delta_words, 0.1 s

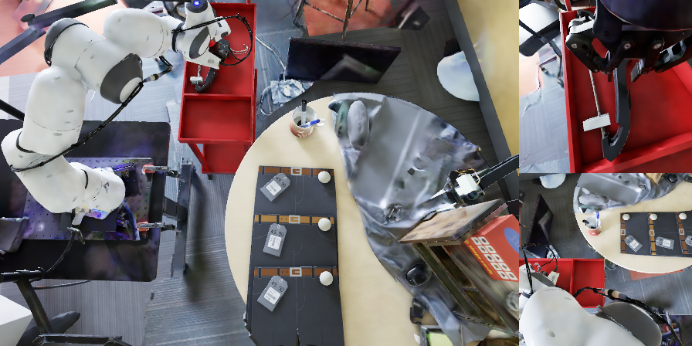R -190 1176 767, 0 100 6, 96 1 -29, 44. Camera 1197, 0 97 24, 100 0 0

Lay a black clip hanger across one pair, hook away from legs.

R right 2 down 9 away 2 tipaway 1 tipright 1 open 1
